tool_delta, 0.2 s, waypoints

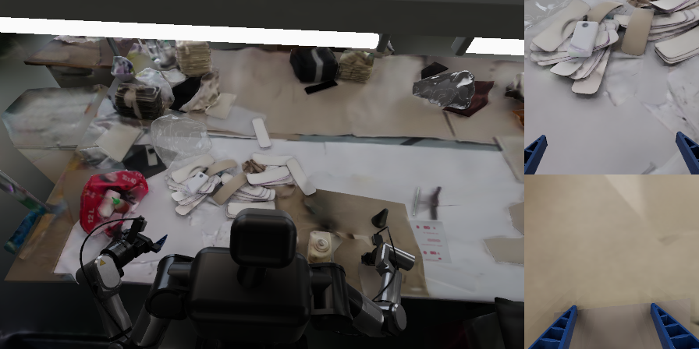R 524 1347 421, 1 97 23, 100 0 -4, 60. L -423 1103 466, 34 57 75, 91 1 -42, 101. Camera 1362, 1 83 56, 100 -1 0

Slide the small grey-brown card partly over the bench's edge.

R475499497500499499501
